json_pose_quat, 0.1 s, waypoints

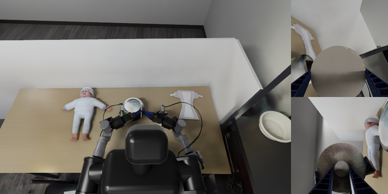R 443 -18 249, 47 87 16, 9 13 -99, 30. L 449 3 250, 47 -88 6, -34 -12 93, 95. Camera -93 -20 1284, 54 -1 -84, -2 -100 0
{"right": {"position": [0.443, -0.018, 0.249], "rotation": [0.735, -0.631, 0.154, -0.194], "gripper": 0.030}, "left": {"position": [0.449, 0.003, 0.250], "rotation": [0.662, 0.683, 0.045, 0.304], "gripper": 0.095}}

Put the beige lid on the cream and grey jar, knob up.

{"right": {"position": [0.444, -0.017, 0.248], "rotation": [0.735, -0.631, 0.154, -0.193], "gripper": 0.012}, "left": {"rotation": [0.663, 0.683, 0.045, 0.304], "gripper": 0.082}}
